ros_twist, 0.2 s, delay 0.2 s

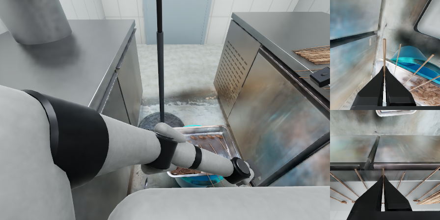R 403 -480 808, 0 -26 -97, 100 -2 1, 2. L 312 -283 435, 21 -35 -91, -24 89 -40, 1. Base. Camera 68 59 1094, 70 -1 -71, -1 -100 0

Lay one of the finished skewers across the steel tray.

right_twist: {linear: {x: 0.027, y: 0.019, z: 0.081}, angular: {x: -0.01, y: -0.11, z: 0.03}}
right_gripper: {position: 0.000}
left_twist: {linear: {x: 0.000, y: 0.000, z: 0.000}, angular: {x: 0.00, y: 0.00, z: 0.00}}
left_gripper: {position: 0.000}
cmd_vel: {linear: {x: 0.000, y: 0.000}, angular: {z: 0.00}}
